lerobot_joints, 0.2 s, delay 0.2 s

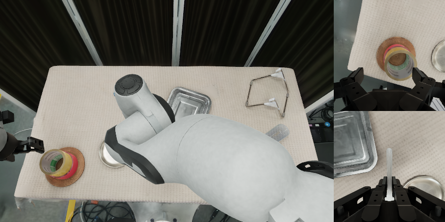R joints 28 18 10 -125 -4 139 114, 422 91 107, -5 -3 -100, -89 46 3, 9. L joints 24 -24 10 -160 5 136 -36, 300 449 196, 0 0 -100, 35 -94 0, 85. Camera 191 -6 873, 39 3 -92, 6 -100 0
{"right_j1.pos": 28.0, "right_j2.pos": 18.0, "right_j3.pos": 10.4, "right_j4.pos": -125.4, "right_j5.pos": -4.3, "right_j6.pos": 139.3, "right_j7.pos": 114.4, "right_grip.pos": 11, "left_j1.pos": 24.0, "left_j2.pos": -24.5, "left_j3.pos": 9.7, "left_j4.pos": -160.2, "left_j5.pos": 5.4, "left_j6.pos": 136.0, "left_j7.pos": -35.9, "left_grip.pos": 100}

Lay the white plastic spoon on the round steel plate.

{"right_j1.pos": 34.9, "right_j2.pos": 21.0, "right_j3.pos": 11.3, "right_j4.pos": -120.0, "right_j5.pos": -7.9, "right_j6.pos": 135.2, "right_j7.pos": 124.5, "right_grip.pos": 0, "left_j1.pos": 24.0, "left_j2.pos": -24.5, "left_j3.pos": 9.7, "left_j4.pos": -160.2, "left_j5.pos": 5.4, "left_j6.pos": 136.0, "left_j7.pos": -35.9, "left_grip.pos": 100}
